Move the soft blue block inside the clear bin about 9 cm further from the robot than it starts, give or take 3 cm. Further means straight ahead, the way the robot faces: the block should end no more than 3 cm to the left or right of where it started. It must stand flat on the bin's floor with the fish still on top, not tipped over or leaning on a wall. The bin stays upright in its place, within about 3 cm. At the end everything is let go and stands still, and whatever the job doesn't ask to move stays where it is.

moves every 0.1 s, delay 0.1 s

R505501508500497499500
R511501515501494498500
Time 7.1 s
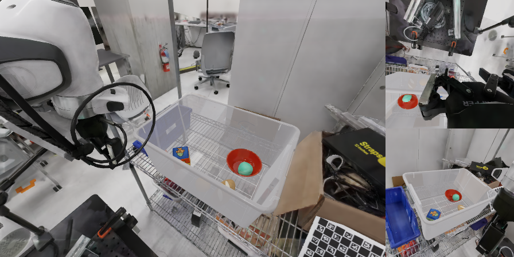C541 R434587317480598497409483537089e402476217

R521503529502489496500
R531504541502486495500
R542508556502484494500
R549512566501484495500
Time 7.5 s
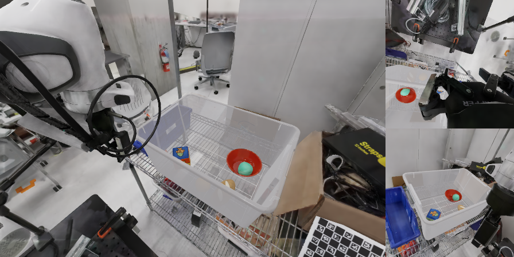C541 R438587323483599498405485529089e405477222

R554517573501484495500
R558521576501483495500
R559526576501483495500
R559529575501483494500
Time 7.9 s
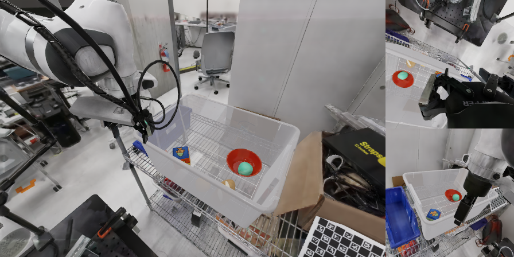C541 R450590341488599498402489514089e413480240

R558535573501483494500
R557539571502483494500
R553548567502484494500
R551555563502484494500
